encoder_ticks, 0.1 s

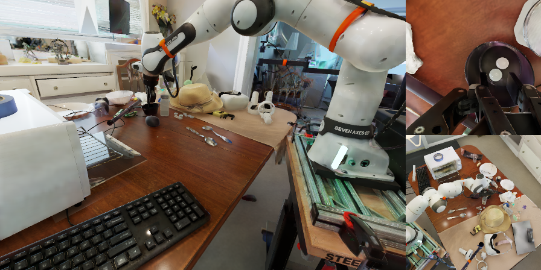R joints -11 63 -5 -61 -6 138 -53, 799 -228 58, 19 -20 -96, -66 70 -27, 30. Camera 248 651 356, 25 -87 -42, -95 -31 8
1925,2766,1986,1357,1985,3614,1450,30

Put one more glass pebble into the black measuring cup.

1944,2682,1976,1264,1988,3609,1508,30
